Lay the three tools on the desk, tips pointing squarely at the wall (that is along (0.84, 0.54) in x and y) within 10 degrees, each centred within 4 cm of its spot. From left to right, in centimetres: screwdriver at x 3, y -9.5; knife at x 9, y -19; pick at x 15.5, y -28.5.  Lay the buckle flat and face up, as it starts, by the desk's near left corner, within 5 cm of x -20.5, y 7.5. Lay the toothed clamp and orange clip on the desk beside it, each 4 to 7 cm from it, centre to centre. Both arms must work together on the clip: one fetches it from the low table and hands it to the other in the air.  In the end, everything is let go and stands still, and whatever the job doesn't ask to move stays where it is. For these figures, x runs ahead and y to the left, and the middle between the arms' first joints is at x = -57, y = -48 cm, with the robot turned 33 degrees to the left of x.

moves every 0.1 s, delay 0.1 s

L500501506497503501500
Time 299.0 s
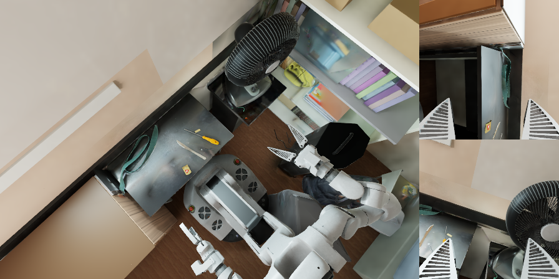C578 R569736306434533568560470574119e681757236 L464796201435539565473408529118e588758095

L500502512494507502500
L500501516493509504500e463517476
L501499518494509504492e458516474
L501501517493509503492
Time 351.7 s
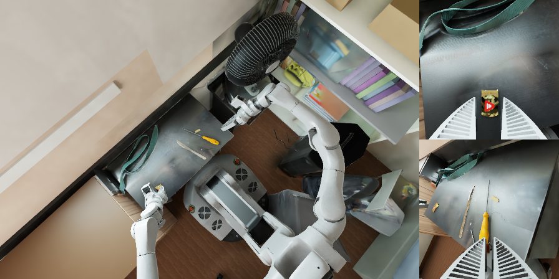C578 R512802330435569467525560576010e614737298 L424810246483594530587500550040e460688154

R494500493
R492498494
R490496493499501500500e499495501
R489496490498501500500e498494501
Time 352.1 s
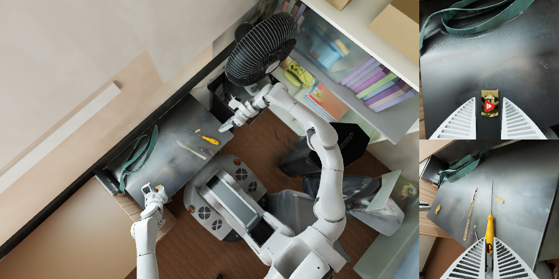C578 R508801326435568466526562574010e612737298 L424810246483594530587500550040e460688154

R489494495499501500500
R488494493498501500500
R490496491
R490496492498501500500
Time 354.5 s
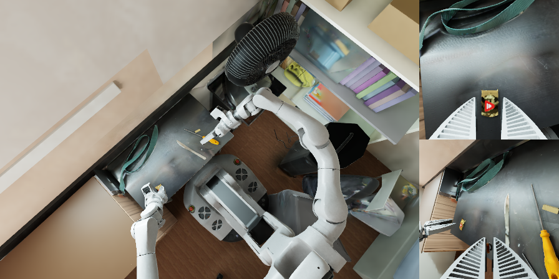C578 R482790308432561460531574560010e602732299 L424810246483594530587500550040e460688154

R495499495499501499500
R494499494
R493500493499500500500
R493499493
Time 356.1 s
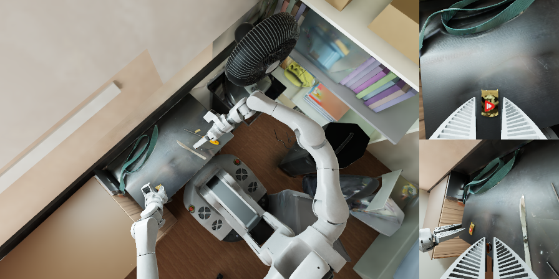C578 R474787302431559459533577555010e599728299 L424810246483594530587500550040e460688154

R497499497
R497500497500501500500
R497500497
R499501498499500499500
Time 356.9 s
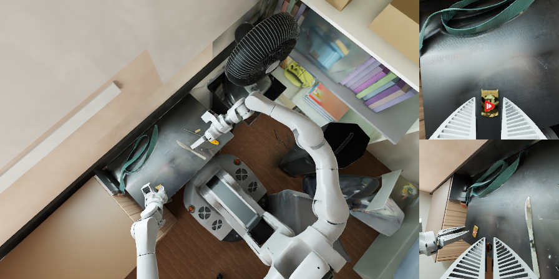C578 R472785301430558459533578554010e597728299 L424810246483594530587500550040e460688154

R503503499
R499498499
hold
hold
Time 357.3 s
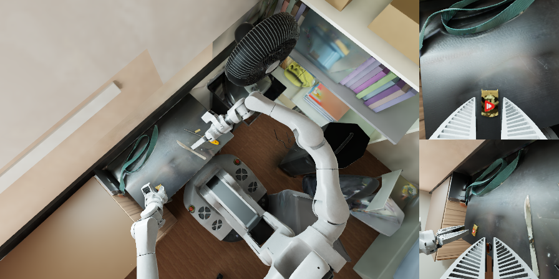C578 R472786301431559458533577554010e597727299 L424810246483594530587500550040e460688153

hold
L504497504504502501500
L508495508508505501500
L509493510509505501500
L508492510509505501500
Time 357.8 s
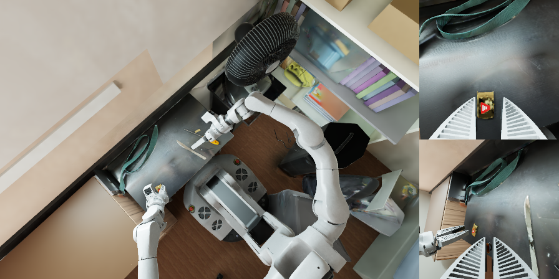C578 R472786301431559458534577554010e597727299 L426808248483591538589498545040e460689147

L509491511509506501500
L510491510509506501500
L507493508507504501500
L507493508508504501500
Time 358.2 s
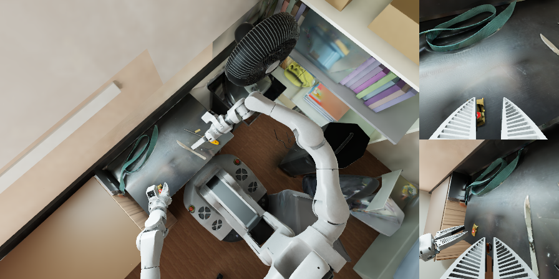C578 R472786301431559458534577554010e597727299 L430806251485586549592495538040e459692139

L509493510509505502500
L511493509509505501500
L508497506506504500500
L507496506507504500500
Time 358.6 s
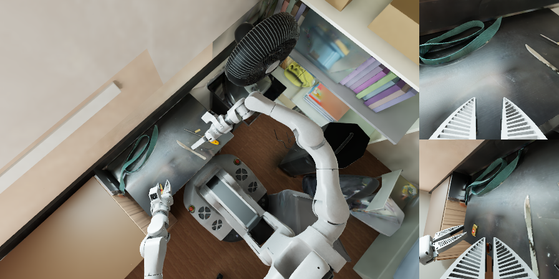C578 R472786301431559458534577554010e597727299 L433803255487580559595493531040e460695132

L510495508509505501500
L511495508509506501500
L508497506506504501500
L508496506507504501500
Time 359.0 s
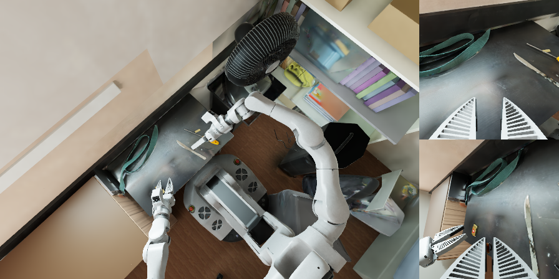C578 R472786301431559458534577554010e597727299 L436800258490572568597492523040e460698126

L510495508508506501500
L511495508509506501500
L508497506507504500500
L509497506506504500495
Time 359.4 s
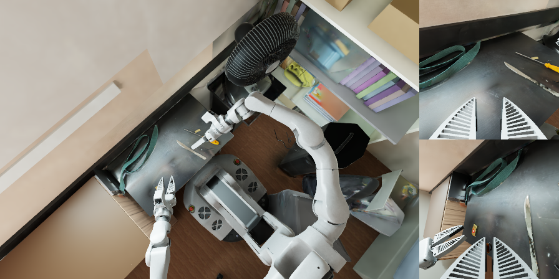C578 R472786301431559458534577554010e597727299 L439798262494564577599491515040e461701123

L510495508508505501495
L511495508509506501500
L509497505506504501500
L507497505506504501500
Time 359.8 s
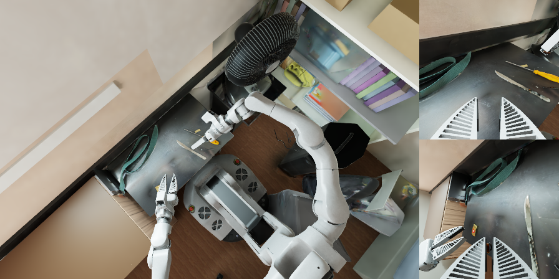C578 R472786301431559458534577554010e597727299 L443795265498555583599492507036e461704121

L510495508508506501500e498502504
L510495508509506501500e497503506
L505488510508504502500
L506492508507504502500
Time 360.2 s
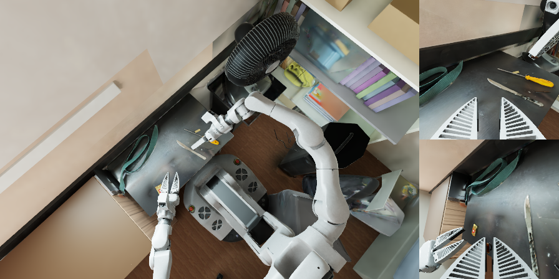C578 R472786301431559458534577554010e597727299 L446792268503546589600493499036e460706123

L510496507508506501500
L511496508509507501500
L508499506506505501500
L508498507506504501500
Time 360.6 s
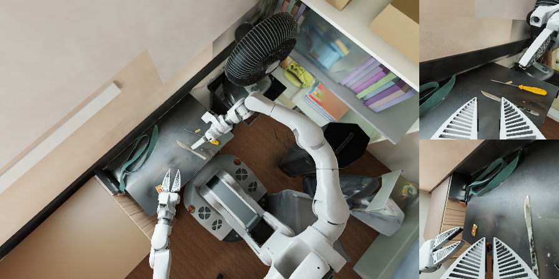C578 R472786301431559458534577554010e597727299 L449791271510536593600496491036e459709126

L510495509508505502500
L512495509508507502500e494505521
L510498506506505501500e495503519
L507494510506504501500
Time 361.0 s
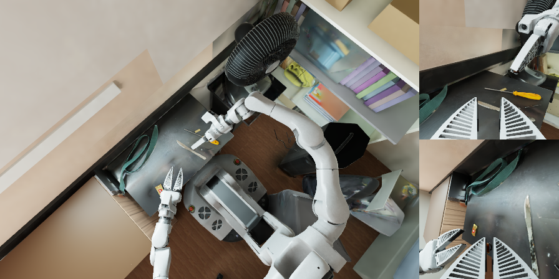C578 R472786301431559458534577554010e597727299 L453789274516527595599499484036e457711131

L508493512507504501500
L510497511506505501500
L510499510505504500500
L509499510505504500500
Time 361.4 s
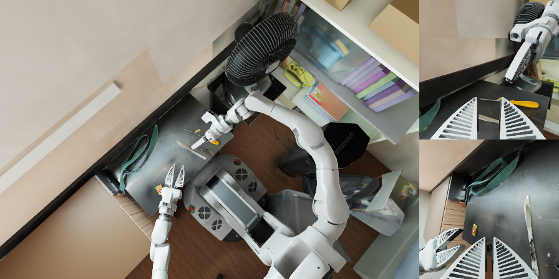C578 R472786301431559458533577554010e597727299 L456786278520518596598502479036e456714138

L506501505503502500500
L504502505501501500500
L503500508501501500500
L504499509
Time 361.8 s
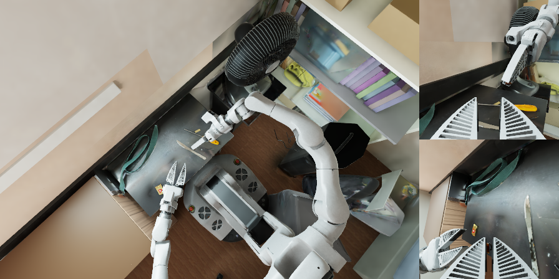C578 R472786301431559458533577554010e597727299 L457786281523516596597503476036e455716142

L504500507502501500500
L502500507
L502501507
L502500506501501500500
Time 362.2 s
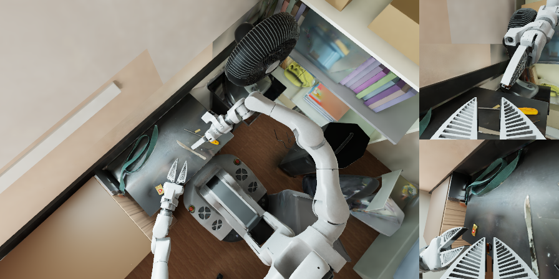C578 R472786301431559458533577554010e597727299 L459786283524514596597504475036e455717145

L501499506
L503500505
L503500505501501500500
L501500505
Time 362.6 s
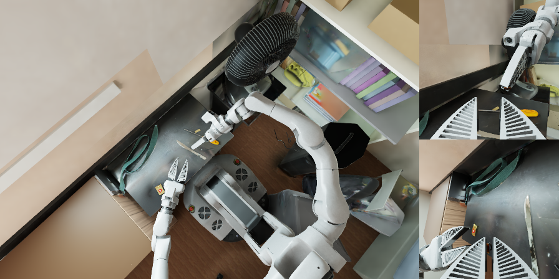C578 R472786301431559458533577554010e597727299 L460786285525513596596505474036e455718147

L502501504
L502500505
L501500505
L501500505
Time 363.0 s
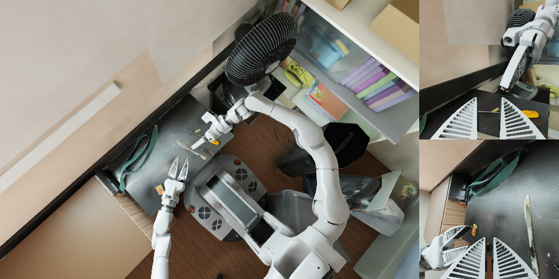C578 R472786301431559458533577554010e597727299 L461786287526513596596505473036e455719149

L500500506
L500500506
L499501504
L499501502
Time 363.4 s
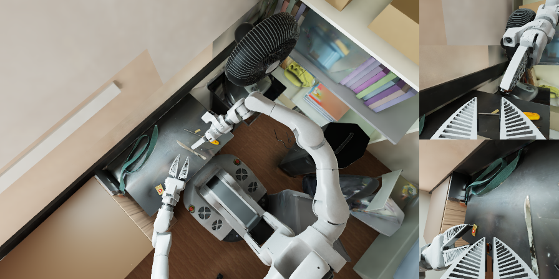C578 R472786301431559458533577554010e597727299 L461786289526513596596505473036e455719150

hold
hold
L505501503
L510502505
L514503505
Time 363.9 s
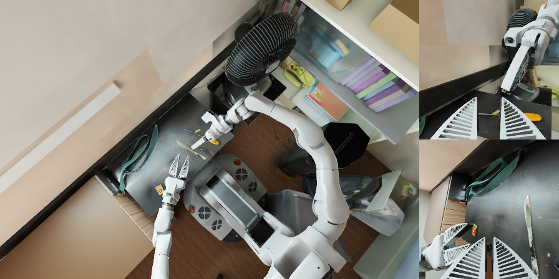C578 R472786301431559458533577554010e597727299 L462786290525512596597505474036e455719151

L514504504
L514504504
L513504504
L511504503
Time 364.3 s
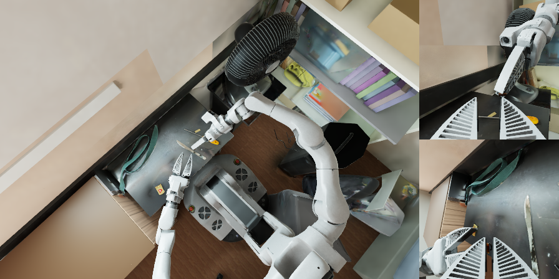C578 R472786301431559458533577554010e597727299 L466786292525512596597505474036e455719152

L511504503
L510504503
L510504503
L509504502
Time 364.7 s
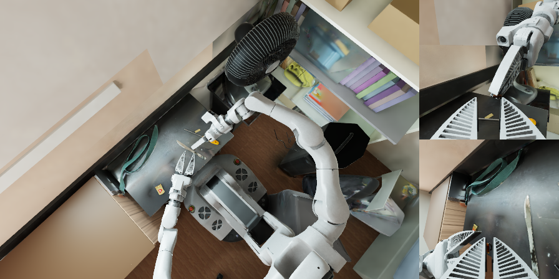C578 R472786301431559458533577554010e597727299 L469787293525512596597505474036e455719153

L508504502
L508504501
L506503501e500505499
L505503502
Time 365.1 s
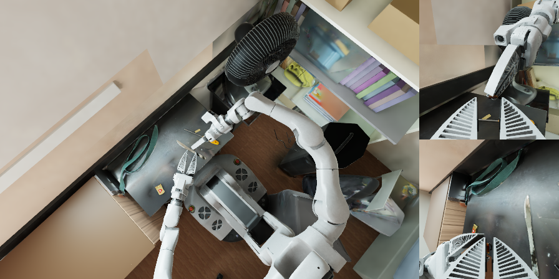C578 R472786301431559458533577554010e597727299 L472787295525512596596505474036e455720154

L504504502
L504503503
L505502504
L504502504
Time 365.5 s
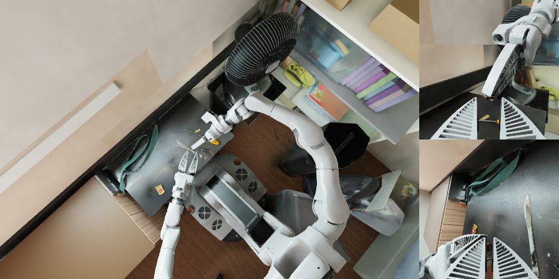C578 R472786301431559458533577554010e597727299 L473788296525512596596504474036e455721154

L502502502
L501502503
L501502504
L501502505
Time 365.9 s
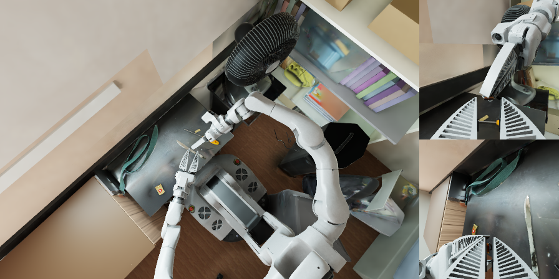C578 R472786301431559458533577554010e597727299 L474788297526512596596505474036e455721156

L501502505
L500501503
hold
hold
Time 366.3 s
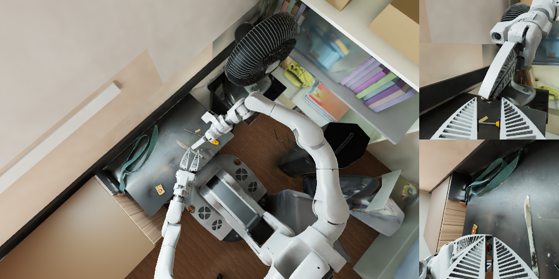C578 R472786301431559458533577554010e597727299 L474788298526513596596505474036e456721157

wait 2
L499500501501500500495
L500501501501500500495
L501500500500500500495
L501499500500500500495
L500500500500500500495
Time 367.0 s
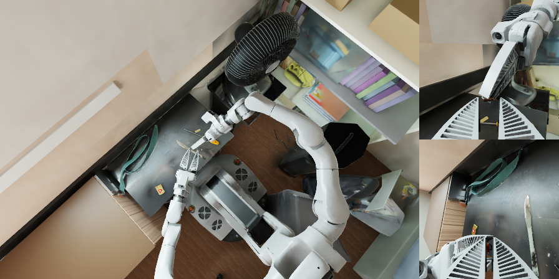C578 R472786301431559458533577554010e597727299 L474788298525512596596505474027e456722157

L500501499500500500495
L500501499500500500495
L500501499500500500495
L500500500500500500495
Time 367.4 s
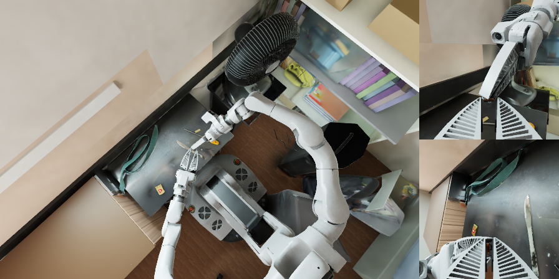C578 R472786301431559458533577554010e597727299 L474788298525512596596505474020e456721157

L500500500500500500495
L500500500500500500495
L500500500500500500495
L500500500500500500495
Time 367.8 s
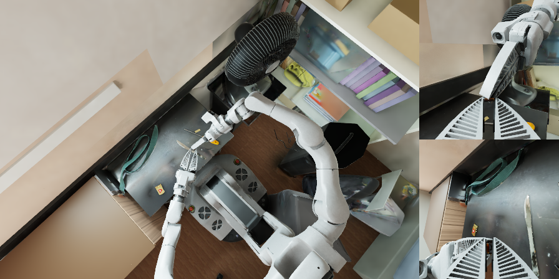C578 R472786301431559458533577554010e597727299 L474788298525512596596505474015e456722157

L501500500500500500495
L501500500500500500495
L500500500500500500508
hold
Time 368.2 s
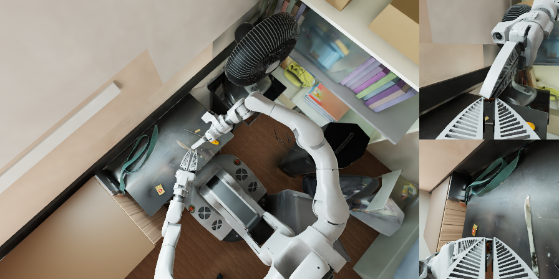C578 R472786301431559458533577554010e597727299 L474788298525512596596505474015e456722157

hold
hold
R500500500500500500525
R500500500500500500525
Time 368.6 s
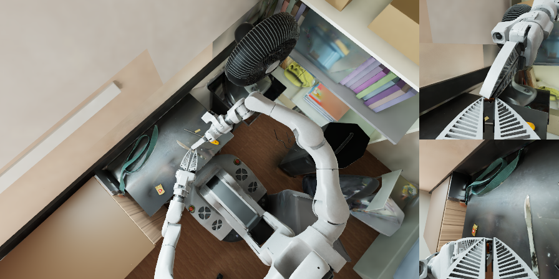C578 R472786301431559458533577554019e597727299 L474788298525512596596505474015e456722157

R500500500500500500515
hold
hold
hold
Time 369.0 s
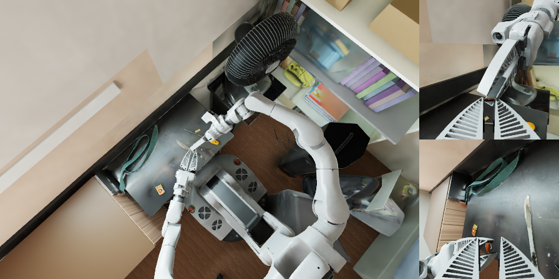C578 R472786301431559458533577554033e597727299 L474788298525512596596505474015e456722156

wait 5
L499503494
L497505489
L497506487
L498504491
L497504491498499499500
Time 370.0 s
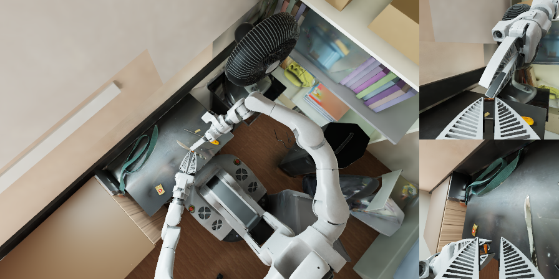C578 R472786301431559458533577554033e597727299 L472790294525512596597505475015e455722154

L495504489497498499500
L491503488496498500500
L489502489496498500500
L492501492497498500500
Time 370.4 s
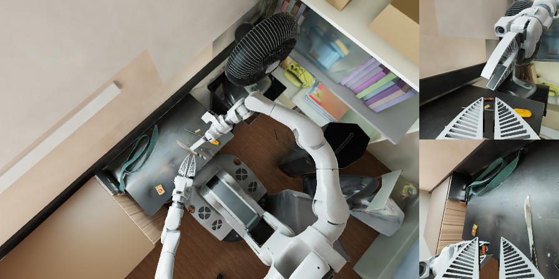C578 R472786301431559458533577554033e597727299 L470792290523517596597502477015e455720150

L492501492496497499500
L489501491494496499500
L487500491493496499500
L486499491494496499500
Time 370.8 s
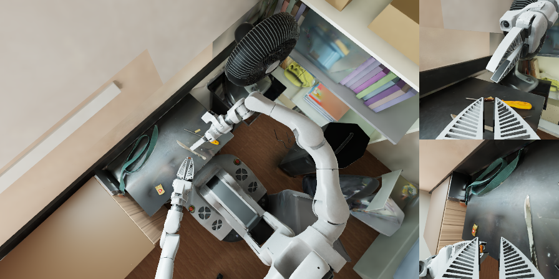C578 R472786301431559458533577554033e597727299 L467794286519524595598499480015e455716144

L487499491494496499500e502491482
L487500491494495499500
L486501490493495499500
L487501490493495499500
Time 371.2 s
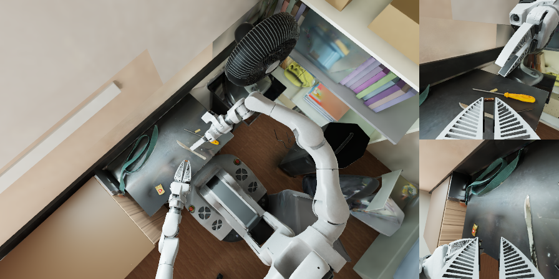C578 R472786301431559458533577554033e597727299 L463795281515533593599496486015e456712138

L486499491494496499500
L488500491494496499500
L489500490494496499500
L488501490494496499500
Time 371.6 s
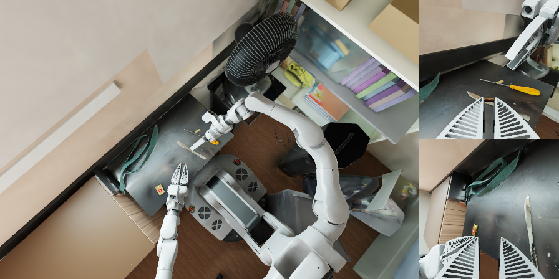C578 R472786301431559458533577554033e597727299 L459796277510541591599494492015e457708133

L487501490493496499500
L488501490493495499500
L489500491494496499500
L489500490494496499500
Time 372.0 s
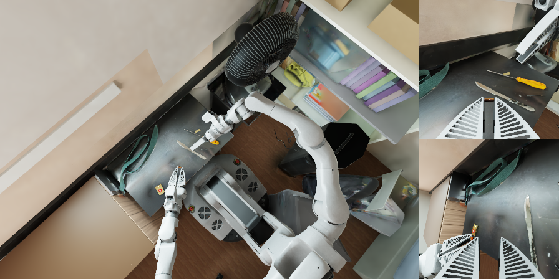C578 R472786301431559458533577554033e597727299 L454797273506549587600492498015e458704130

L488501490494496499500
L488501490493496499500e503485500
L488501489493496499500e503484501
L487495493495496500500
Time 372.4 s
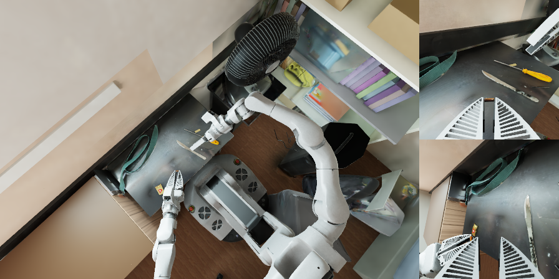C578 R472786301431559458533577554033e597727299 L451799268503558582599490504015e459700129

L487498492494496499500
L489501490493496499500
L487500490493496500500
L488500491494496499500
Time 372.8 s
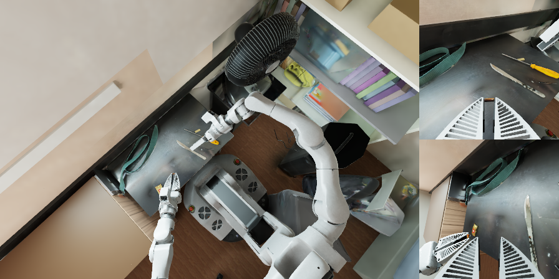C578 R472786301431559458533577554033e597727299 L446799264499565576599489511015e460696129

L488500491494496499500
L488500491494496499500
L488500491493496500500
L488500490493496500500e502485509
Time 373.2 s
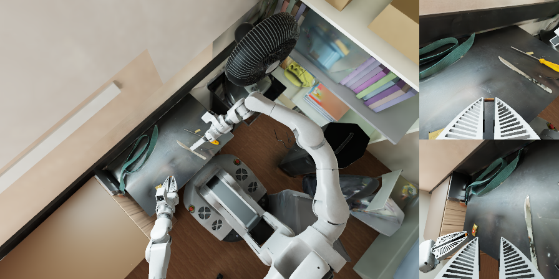C578 R472786301431559458533577554033e597727299 L442801260496572570598488517015e461693131

L488500490493497499500
L487498492494497500500
L489499492494496500500
L489500491494496499500
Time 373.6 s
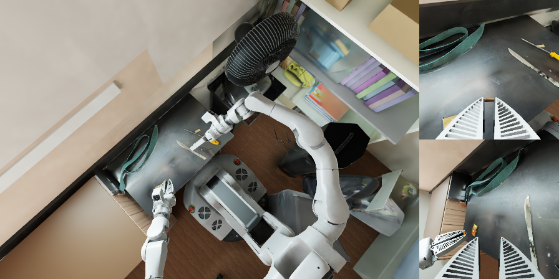C578 R472786301431559458533577554033e597727299 L438802256494578563597489523015e461688134

L488500490493496499500
L488501490493496499500
L489500491494497500500
L489500491494497499500
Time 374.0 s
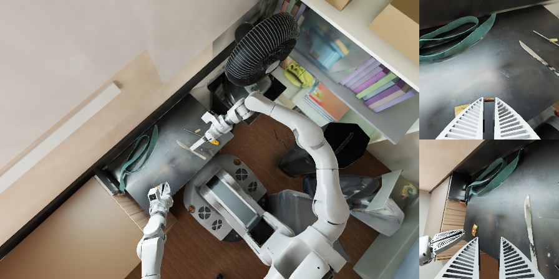C578 R472786301431559458533577554033e597727299 L434803252492583555595490529015e462685138

L489500490493496499500
L489501490493496499500
L489501490493496499500
L489500491493496500500
